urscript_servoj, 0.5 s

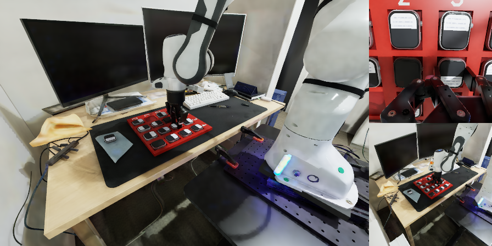R joints -4 14 16 -149 -14 162 -60, 422 110 25, -1 0 -100, -99 12 1, 42. Camera -3 475 368, 61 -60 -52, -70 -72 1
servoj([-0.0770, 0.2410, 0.2855, -2.5981, -0.2416, 2.8349, -1.0418])
rq_move(133)

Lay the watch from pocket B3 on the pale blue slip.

servoj([-0.0660, 0.1776, 0.3247, -2.5906, -0.1726, 2.7685, -0.9794])
rq_move(175)
